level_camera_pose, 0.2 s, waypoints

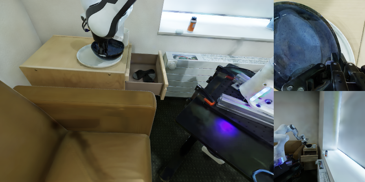R -140 385 610, 1 97 24, -2 24 -97, 9. Camera 484, 4 72 69, 100 -6 0
R465596403501597524498524403009

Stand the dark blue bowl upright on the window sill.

R465586401501597523498523403000
